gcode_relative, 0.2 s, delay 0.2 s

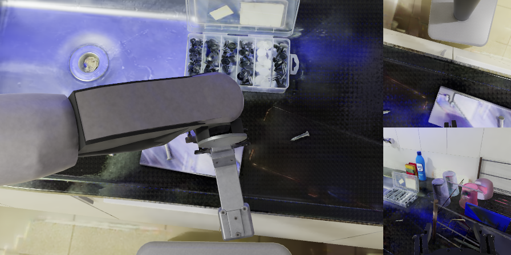R 258 -439 240, 90 33 -27, 34 -94 -1, 70. L 350 -9 44, 8 -7 -99, -19 98 -8, 4. Camera 157 9 861, 27 4 -96, 2 -100 -4

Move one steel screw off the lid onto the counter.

T2 G91 G1 X3.7 Y-7.7 Z-1.4 A-0.9 B-2.6 C-8.3 S1.3
